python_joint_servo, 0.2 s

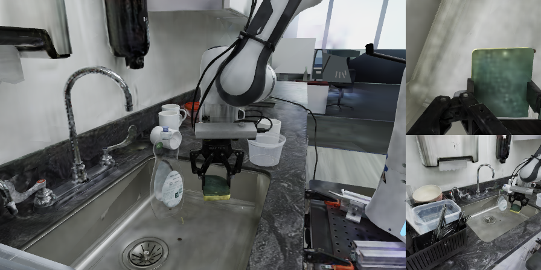R joints -9 9 15 -147 14 154 59, 436 65 137, -4 13 -99, 92 40 1, 57. Camera 263 647 487, 32 -89 -33, -94 -34 0
arm.servo_j([-0.156, 0.161, 0.259, -2.567, 0.237, 2.687, 1.024])
arm.gripper.move(0.057)

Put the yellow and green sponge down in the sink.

arm.servo_j([-0.136, 0.431, 0.244, -2.444, 0.116, 2.765, 0.813])
arm.gripper.move(0.017)
